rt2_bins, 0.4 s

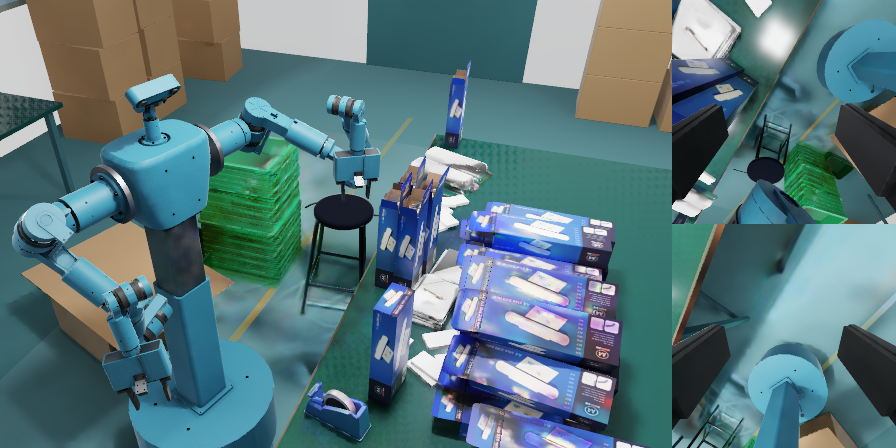R 381 -410 238, 23 0 -97, -63 -76 -15, 72. L 420 417 455, -3 1 -100, -67 -75 1, 72. Base. Head 0 41. Camera 1349 -918 1454, -50 66 -56, 80 60 0

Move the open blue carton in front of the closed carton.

0 128 128 128 128 128 128 0 128 128 128 128 128 128 0 135 114 123 128 128
